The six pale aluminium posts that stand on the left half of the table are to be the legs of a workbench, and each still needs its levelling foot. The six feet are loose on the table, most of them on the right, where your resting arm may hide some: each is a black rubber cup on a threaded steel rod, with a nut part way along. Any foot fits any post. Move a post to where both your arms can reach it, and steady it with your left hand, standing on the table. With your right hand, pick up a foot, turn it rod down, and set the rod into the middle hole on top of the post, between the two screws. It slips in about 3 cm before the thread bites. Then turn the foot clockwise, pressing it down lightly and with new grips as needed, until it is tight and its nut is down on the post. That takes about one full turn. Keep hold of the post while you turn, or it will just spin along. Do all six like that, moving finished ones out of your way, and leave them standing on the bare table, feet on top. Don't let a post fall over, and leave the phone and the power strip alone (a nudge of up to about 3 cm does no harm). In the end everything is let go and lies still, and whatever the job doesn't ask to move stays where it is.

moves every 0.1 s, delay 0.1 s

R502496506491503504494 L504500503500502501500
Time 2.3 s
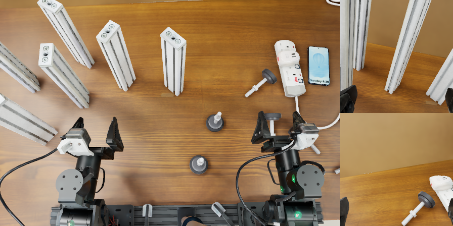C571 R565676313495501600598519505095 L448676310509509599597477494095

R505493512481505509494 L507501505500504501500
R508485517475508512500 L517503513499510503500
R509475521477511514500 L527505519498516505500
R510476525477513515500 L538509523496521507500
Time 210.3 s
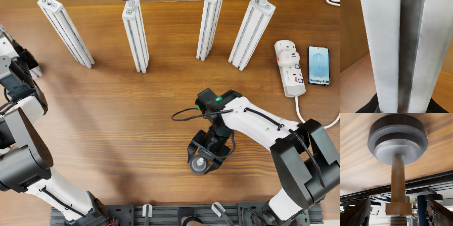C571 R514709280463577447581499442053 L375682371453520586588501548030

L500503499
R500500501500500500460 L500504499
R500500500500500500460 L501506499
R500500500500500500470 L500506499
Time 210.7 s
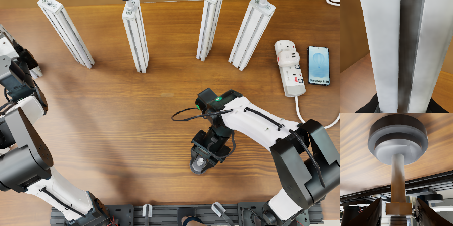C571 R513709280463577447581499442025 L375682371453519586588501548030

R501500500500499500483 L500506500
R501500500500499500483 L500506500499500500536
R500500500500499500483 L500506500499500500536
L500511500496500498523
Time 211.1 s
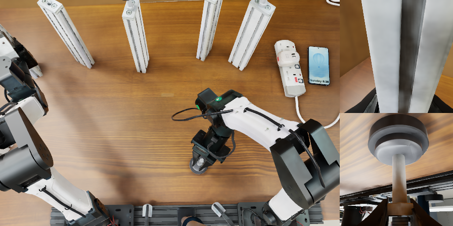C571 R513709280463577447581499442018 L375679371452515587588501548064

L501515499495500498500
L500513499496500498500
L500509500
R500489501501500499490 L504507494498500499528
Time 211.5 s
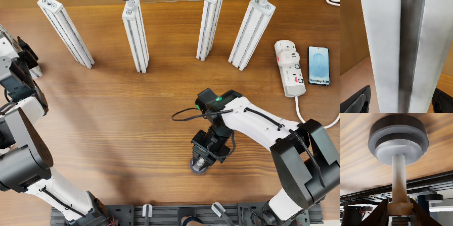C571 R513709280463577447581499442018 L375681371453518586588501548065

R500479503502500499490 L507504488498500499529
R498476514513500494490 L516504473498503499514
R496477527524499490490 L524498462499505500500
R498485531529500484490 L533490467502516501500
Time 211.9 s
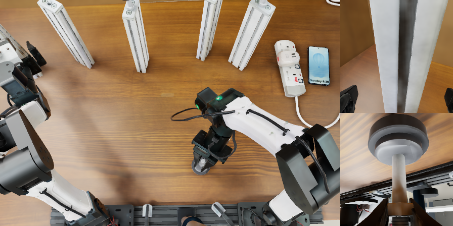C571 R514704281469582452583499444018 L378685364454523586588501547093

R503493533530503479490 L539488478503525501500
R506500535531505477490 L545494489502533500500
R506501539534506477490 L551497495501537500500
R507500541536506478490 L555497501501540500500
